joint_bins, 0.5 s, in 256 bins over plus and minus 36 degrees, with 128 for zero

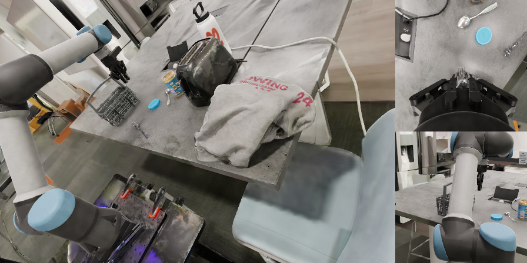R joints -157 -49 60 -101 -87 93, 649 429 168, -2 5 -100, -94 -33 0, 22. Camera 134 -720 501, 39 70 -60, 47 -71 -52

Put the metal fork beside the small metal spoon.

113 121 136 129 157 113 1
